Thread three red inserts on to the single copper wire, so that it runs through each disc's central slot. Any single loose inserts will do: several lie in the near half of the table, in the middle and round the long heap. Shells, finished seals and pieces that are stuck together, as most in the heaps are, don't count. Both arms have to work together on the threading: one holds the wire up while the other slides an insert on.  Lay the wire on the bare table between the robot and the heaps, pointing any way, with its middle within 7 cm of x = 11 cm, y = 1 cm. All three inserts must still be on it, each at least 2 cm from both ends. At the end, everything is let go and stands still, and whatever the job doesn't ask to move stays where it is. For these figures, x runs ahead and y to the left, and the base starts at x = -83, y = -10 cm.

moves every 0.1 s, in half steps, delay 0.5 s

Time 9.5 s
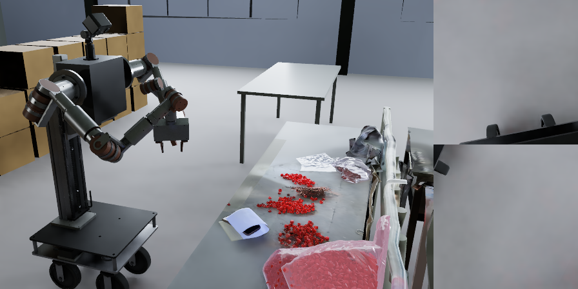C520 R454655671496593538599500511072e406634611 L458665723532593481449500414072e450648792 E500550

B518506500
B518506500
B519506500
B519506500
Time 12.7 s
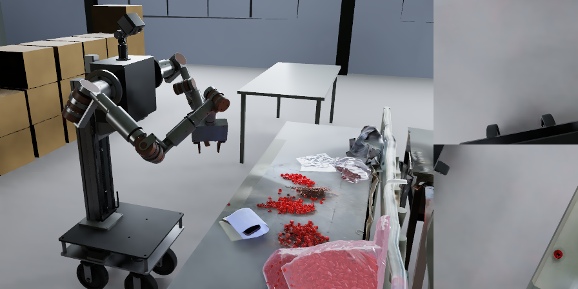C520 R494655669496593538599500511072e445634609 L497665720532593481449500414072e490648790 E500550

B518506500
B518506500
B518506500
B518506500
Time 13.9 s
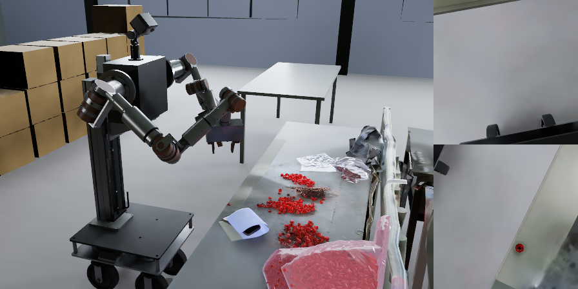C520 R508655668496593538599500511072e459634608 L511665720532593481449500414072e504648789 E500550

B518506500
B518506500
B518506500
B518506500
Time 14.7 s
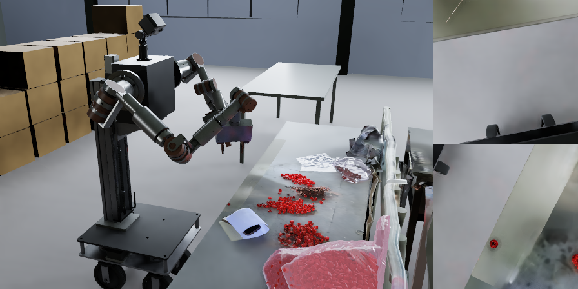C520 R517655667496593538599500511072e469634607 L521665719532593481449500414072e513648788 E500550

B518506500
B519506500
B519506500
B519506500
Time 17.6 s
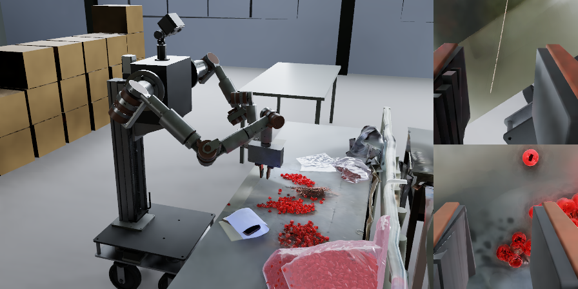C520 R556691668503600509586502448020e492642622 L548686714506600494413502451022e544642790 E500550

R498516501 L501514502
R500506500 L500506500
hold
hold
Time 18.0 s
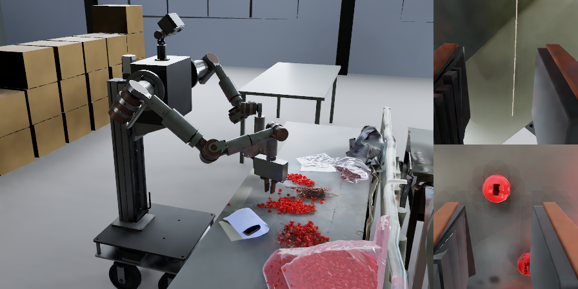C520 R560705670501600501577500436020e493644631 L550695713500600499409500459022e544640789 E500550

hold
R499504504 L496508501500500500493
R500508506 L496516501500500500493
R500508506 L492528501
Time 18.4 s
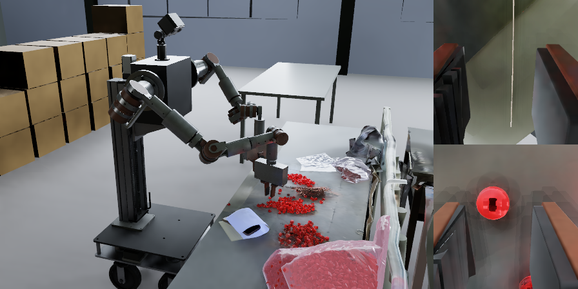C520 R560708670500600501577500436020e493645632 L550698713500600499408499460022e544641789 E500550

R499510504 L490538501
R499508503 L492538503500498500500
R498504501 L495534504
L497528503
L498520501
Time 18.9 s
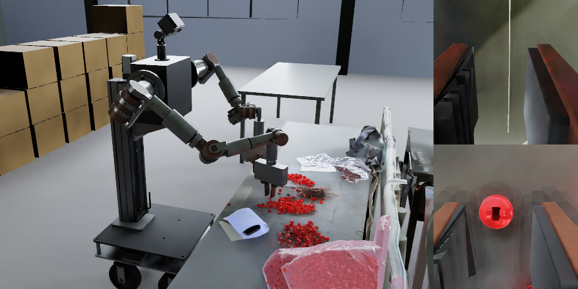C520 R560709671501600501577500436020e492645632 L549700713500600499408499460016e543642790 E500550

L500512500e486510496
L500508500e486510496
hold
hold
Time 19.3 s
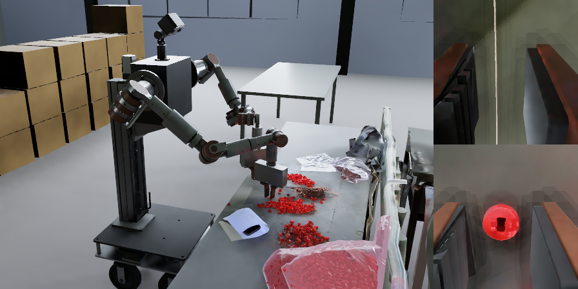C520 R560711671501600501577500436020e492645633 L547708713500600499408499460016e541646790 E500550

hold
hold
R500502500
hold
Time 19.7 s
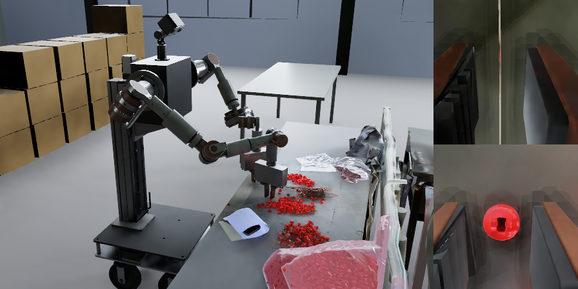C520 R560711671501600501577500436020e492645633 L548711714500600499409500460016e539648791 E500550

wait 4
R500500500500500500479 L500500500500500500494
R500500500500500500479 L500500500500500500494
R500500500500500500488
R500500500500500500488
R500498500500500500488
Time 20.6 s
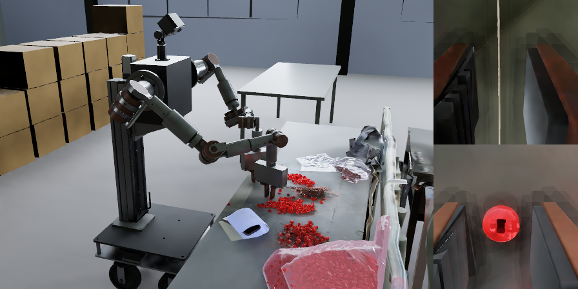C520 R560711671501600501577500436020e492646633 L548711714500600499409500459016e539648791 E500550

hold
L500502500
hold
hold
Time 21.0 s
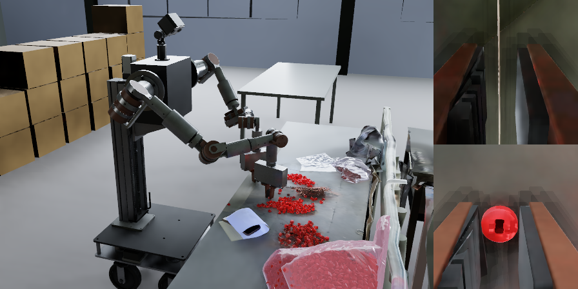C520 R560711671501600501577500436012e492646633 L548711714500600499409500459010e539648791 E500550

hold
hold
hold
L500502500
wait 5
L500500500500500500491
L500500500501500502491
hold
hold
hold
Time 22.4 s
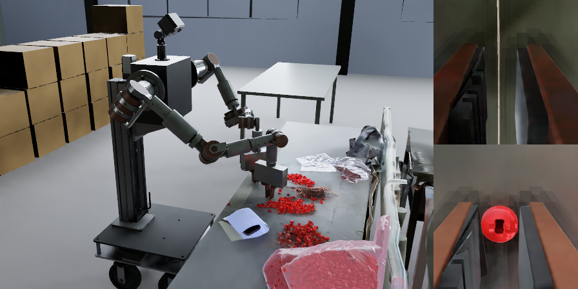C520 R560711671501600501577500436012e492646633 L548711714500600499409499459010e539648791 E500550

hold
hold
hold
hold
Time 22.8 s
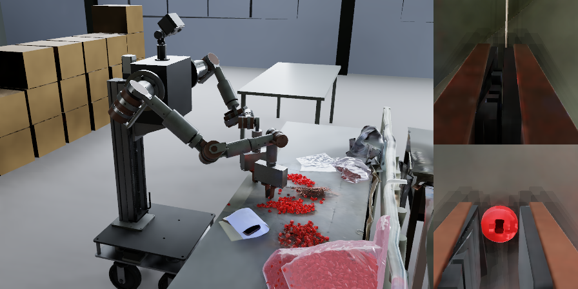C520 R560711671501600501577500436012e492645633 L547711713499600499408499460001e539648790 E500550

R500494500 L500490500
R500488500 L500480500
R500474500 L501478496496504499500
R500464500 L502476489491506499500
R500462500505498496490 L504482488487508498500
R497464497509496495490 L504488486485512499500
R494468494511494494490 L504490486487512498500
R494468496511492494490 L506490485485512499500
R492468494514492493490 L504490486485512499500
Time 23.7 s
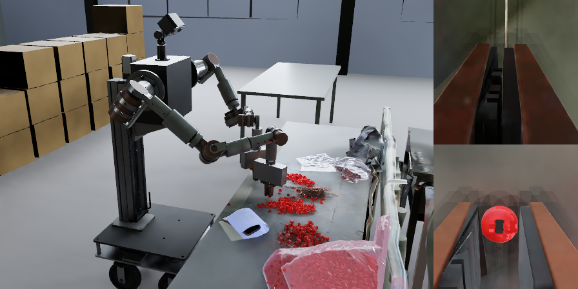C520 R559708672500600501577501436012e492645632 L548708713500600497408499461001e540647791 E500550

R492470494516490492490 L504490486485512499500
R489474493518490492490 L503492484485512501500
R489472493518490490490 L504492486487512500500
R487472492518488490490 L506490485487512498500
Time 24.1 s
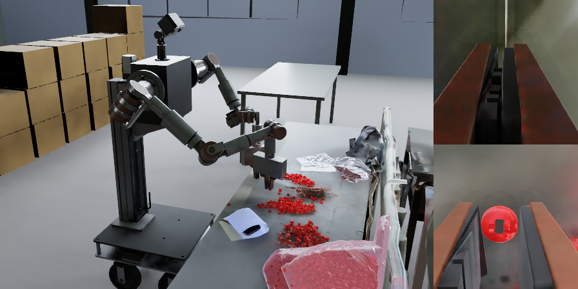C520 R558699671504600509580502440012e491646626 L549705709500599484404495471001e542650796 E500550

R487474492520488491490 L506490485485510499500e496518518
R487474492518490492490 L504490486485512499500e494518519
R487472494518490492490 L504492486485512499500
R489474493518488490490 L504492486485512499500
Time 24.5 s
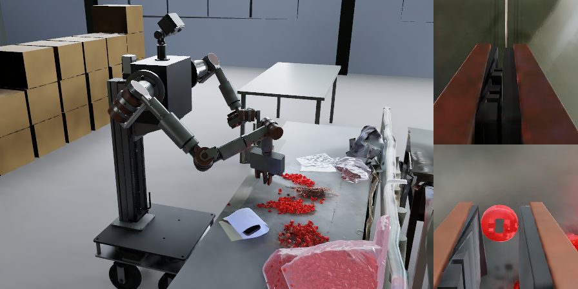C520 R557693671509597521584504446012e487648619 L550703706500597474402494479001e543652800 E500550

R489474491518488490490 L504490486485512501500
R487472494520488491490 L504490486485510499500
R487472494520490491490 L506490485485510499500
R487474494518490492490 L504492486487512498500
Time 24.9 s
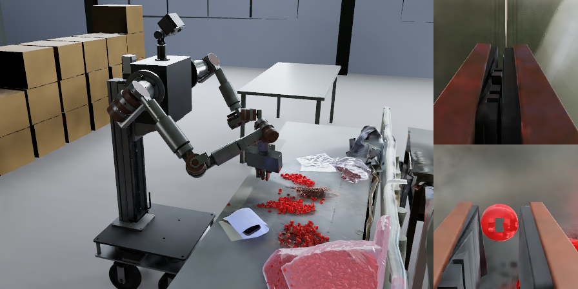C520 R554687670514592536589505455012e481651611 L550701702498593463401493489001e543654803 E500550

R487474494518490492490 L506490485485512499500
R490478495516490492490 L504490486485512501500
R490484497515492493490 L504490486487512498500
R494490502513494494490e487514505 L504490486485512499500
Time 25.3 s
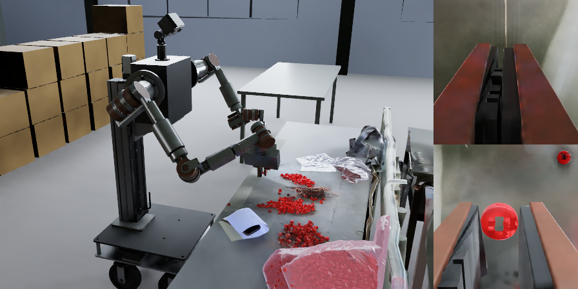C520 R552680669517584551593504464012e476653606 L551699699495588453400494499001e544656807 E500550

R495496504509494495490e492514509 L506490485485512499500
R499498509508496497490 L506490485487510498500
R499504511506496498490 L504492486487510500500
R499508511 L502494489487510500500
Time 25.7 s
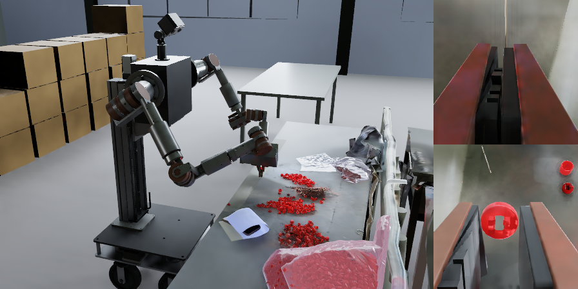C520 R549675668517576563596501472012e472656602 L552697696491582443401495510001e545657811 E500550

R501510510 L504494492489506499500
R503506508 L502496495494504500500
R500504506 L501498497
hold
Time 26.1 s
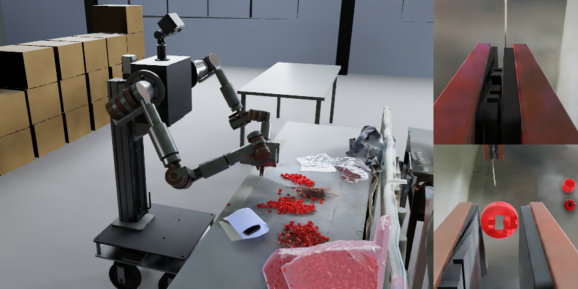C520 R548674669517571569597500476012e469658603 L552694692486575435402498519001e546658813 E500550

hold
hold
hold
R501506504
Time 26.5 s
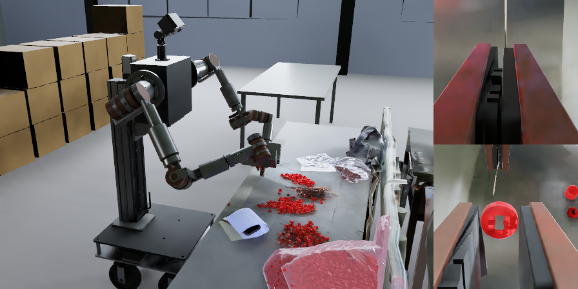C520 R549676671517570569597500476012e469659604 L552693690483571431403500524001e546658814 E500550

R501512510
R499518515
R498524520
R499518515
R499510511
R499504504
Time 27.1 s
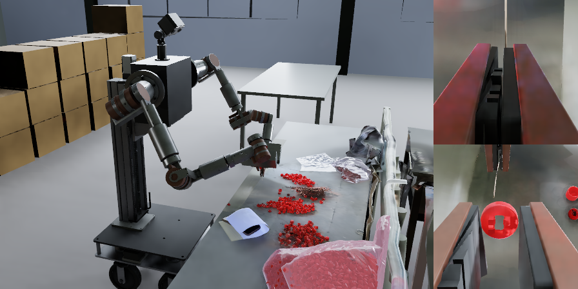C520 R549677672517570569597500476012e469660605 L552693690483571431403500524001e546658814 E500550

hold
hold
hold
R501500502
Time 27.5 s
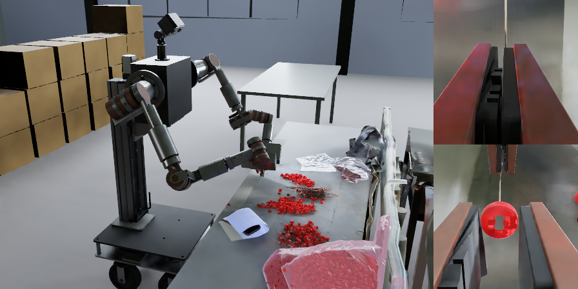C520 R549681675517570569597500476012e468661607 L552693690483571431403500524001e546658814 E500550

R501502504
R502506506
R503508508
R503508509
R503506508
R499504504
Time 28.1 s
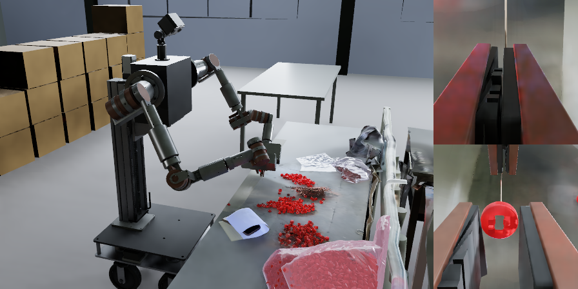C520 R549681675517570569597500476012e468662608 L552693690483571431403500524001e546658814 E500550

R499502503
hold
hold
hold
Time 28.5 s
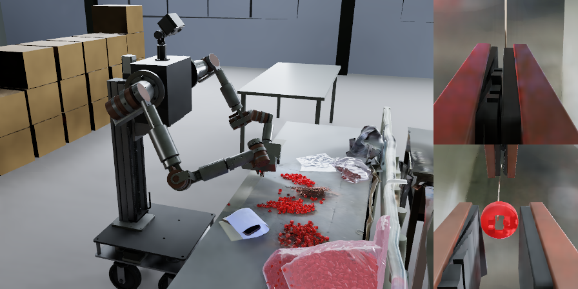C520 R550683677517570569597500476012e468662609 L552693690483571431403500524001e546658814 E500550

hold
R502504506
R503508509
R503516516
R504522524
R503522522
R504518518
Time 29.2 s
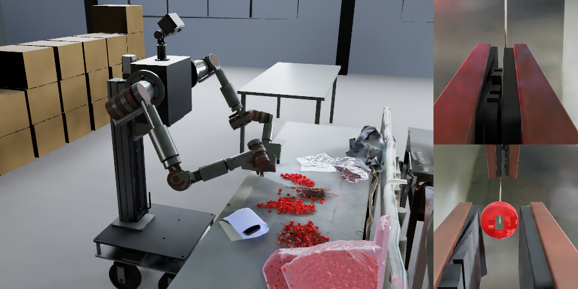C520 R550684678517570569597500476012e468663609 L552693690483571431403500524001e546658814 E500550

R502512512
R501506508
R499504504
hold
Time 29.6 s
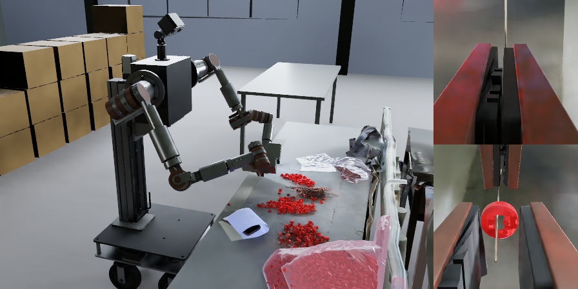C520 R551687681517570569597500476012e468664612 L553693690483571431403500524001e546658814 E500550

hold
hold
hold
R500500500500500500514
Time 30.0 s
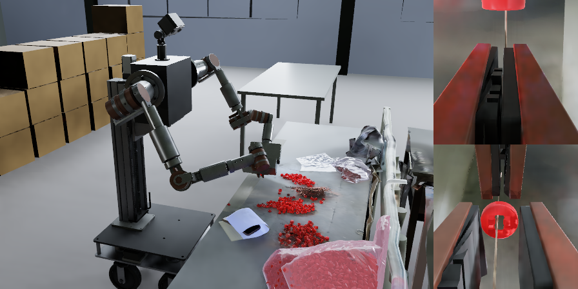C520 R551690684517570569597500476012e468665614 L553693690483571431403500524001e546658814 E500550

R500498500500500500508
hold
hold
hold
hold
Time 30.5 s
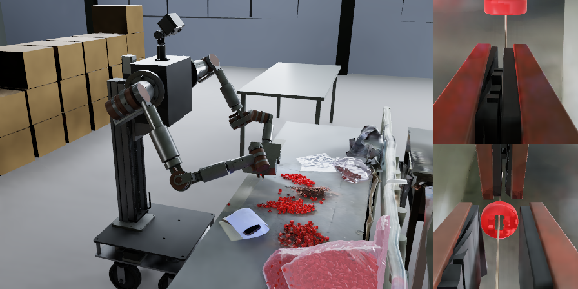C520 R551690684517570569597500476020e468665614 L553693690483571431403500524001e546658814 E500550

hold
hold
hold
R498502488
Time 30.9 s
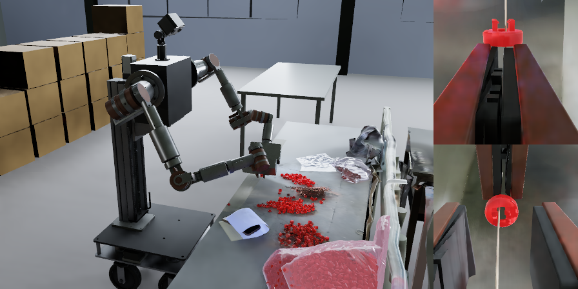C520 R551690684517570569597500476020e468665613 L553693690483571431403500524001e546658814 E500550

R495506474
R485512455497506503500
R476516441496512506500
R467516448490528514500
R461514460486540522500
R454510469482544523500
R451510474481550525500
R454510478481552525500
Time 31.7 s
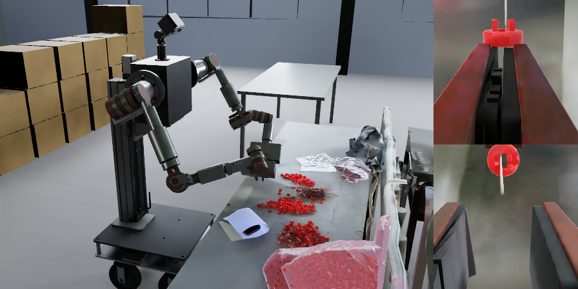C520 R549692677518571568596501473020e465665610 L553693690483571431403500524001e546658814 E500550

R454510478481550525500
R454508478481550525500
R453506480481550525500
R453506480481550525500
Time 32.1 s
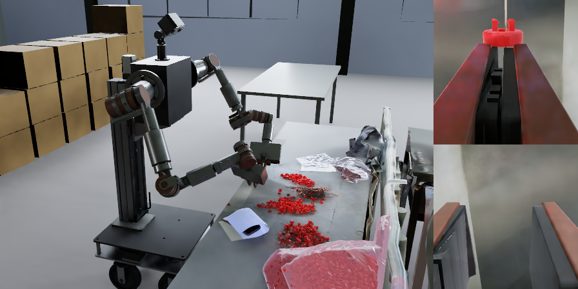C520 R540694669525581553582512444020e457667605 L553693690483571431403500524001e546658814 E500550

R456506481481550525500
R456506481483550525500
R456506483483550525500
R464516487486540520500
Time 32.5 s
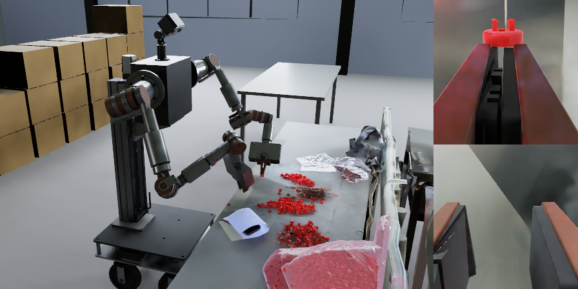C520 R527698662521594527544515412020e456669608 L553693690483571431403500524001e546658814 E500550

R473526490488530515500
R483532493492518509500e495498491
R491534499499506504500e491496480
R496524495
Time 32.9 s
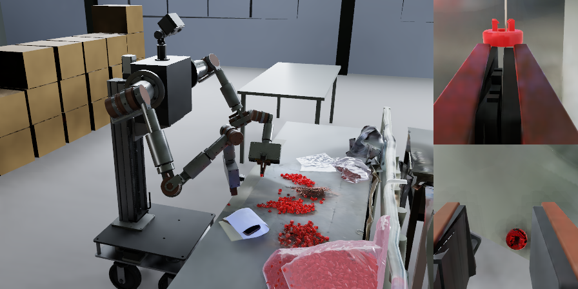C520 R516700657507600506503506400020e459671614 L553693690483571431403500524001e546658814 E500550

R499516498
R500508500
hold
hold
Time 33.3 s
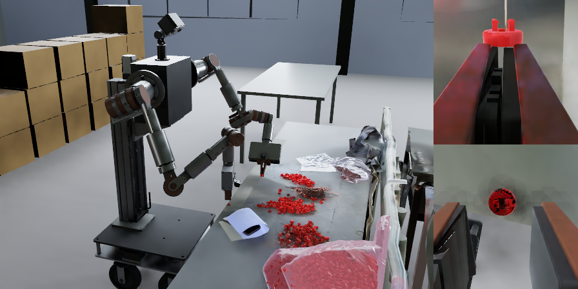C520 R513705657501600501489501401020e459671617 L553693690483571431403500524001e546658814 E500550

hold
R498502501500496500500
R498504501500492500500
R498508501498488501500
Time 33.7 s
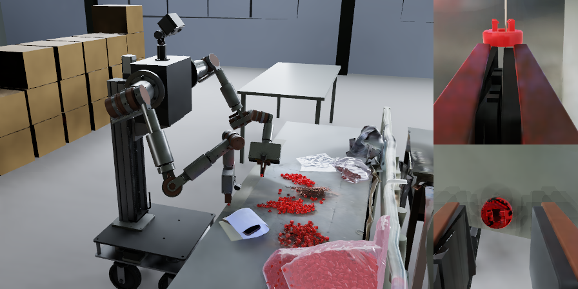C520 R513708656500600501488501401020e458672615 L553693690483571431403500524001e546658814 E500550

R498512501499484498500
R498510501500488500500e500492481
R498508501500492500500e503490484
R500506500
hold
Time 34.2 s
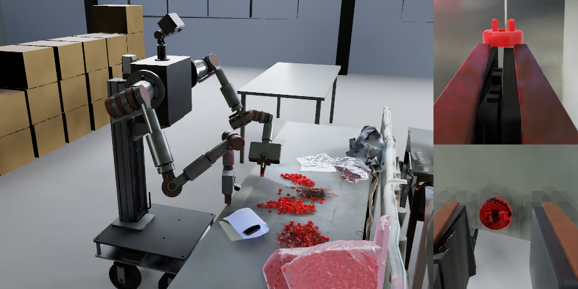C520 R513709656500600501493501400020e458671615 L553693690483571431403500524001e546658814 E500550

hold
hold
hold
hold
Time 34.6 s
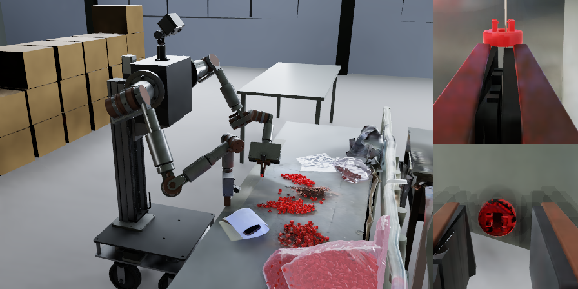C520 R512711657501600501500501400020e457671612 L553693690483571431403500524001e546658814 E500550

R500500500500500500479
R500500500500500500480
R500500500500500500488
R500500500500500500488
R500500500500500500488
hold
